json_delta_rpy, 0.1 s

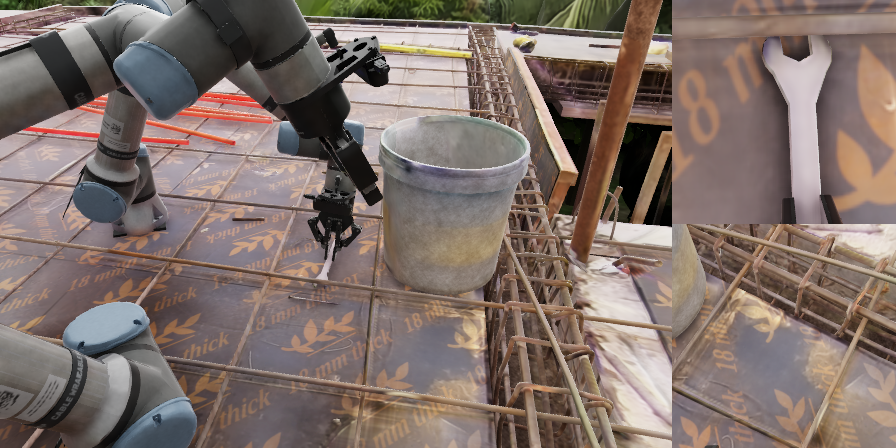R 377 -402 416, 48 1 -88, 0 -100 -1, 88. L 448 -12 27, -21 -19 -96, -85 51 9, 15. Camera 156 -966 728, 26 81 -52, 95 -31 0

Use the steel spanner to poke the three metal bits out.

{"left": {"position": {"x": 2.5, "y": 4.8, "z": -2.1}, "rotation": {"roll": -1.3, "pitch": -0.3, "yaw": 0.0}, "grip": 0.00}}
